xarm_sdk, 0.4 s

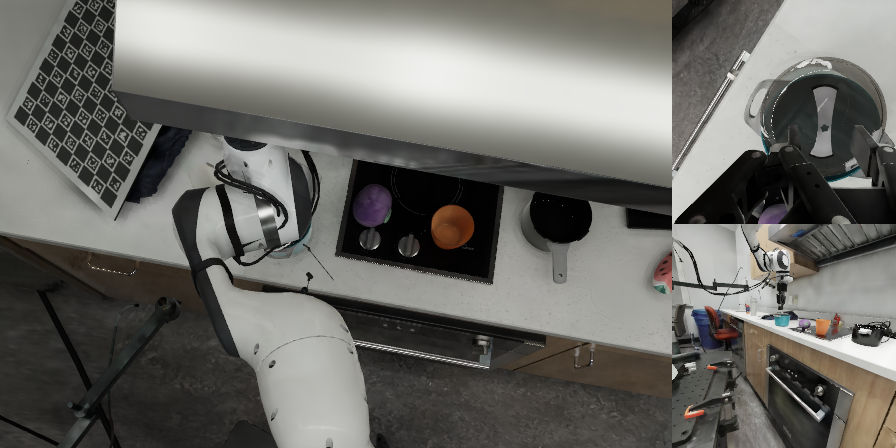R 531 383 122, -2 -1 -100, 63 78 -2, 44. Camera 260 120 1269, 26 13 -96, 46 -89 0
arm.set_servo_cartesian([530.5, 382.7, 121.9, -178.7, -0.3, 141.2])
arm.set_gripper_position(424)

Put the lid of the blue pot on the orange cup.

arm.set_servo_cartesian([530.7, 384.4, 103.0, -180.3, -0.3, 140.7])
